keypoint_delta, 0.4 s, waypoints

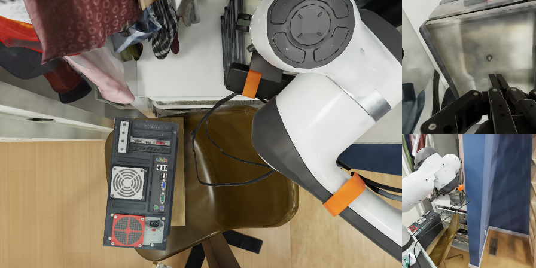R 177 552 211, 20 92 34, -97 13 22, 6. Camera 731, 8 100 2, 100 -8 0

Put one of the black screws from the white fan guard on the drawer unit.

R500500499496501498507500496
